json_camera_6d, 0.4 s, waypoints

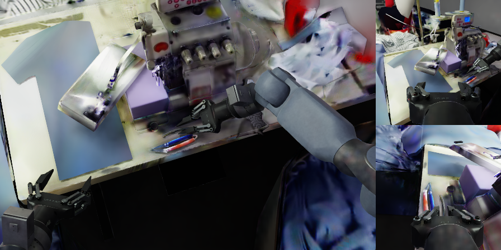R -20 12 1270, -78 34 52, -24 -94 25, 19. L -244 105 978, 16 -50 85, 98 17 -8, 81. Camera 1150, 0 -46 -89
{"right": {"position": [-0.020, 0.012, 1.270], "rotation": [-0.574, -0.070, -0.816, -0.239, -0.939, 0.248], "gripper": 0.019}, "left": {"position": [-0.244, 0.105, 0.978], "rotation": [0.103, -0.852, -0.513, 0.982, 0.169, -0.082], "gripper": 0.081}}

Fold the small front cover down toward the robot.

{"right": {"position": [0.002, -0.014, 1.223], "rotation": [-0.623, -0.252, -0.740, 0.026, -0.953, 0.302], "gripper": 0.020}, "left": {"position": [-0.244, 0.105, 0.978], "rotation": [0.104, -0.853, -0.512, 0.982, 0.169, -0.082], "gripper": 0.082}}
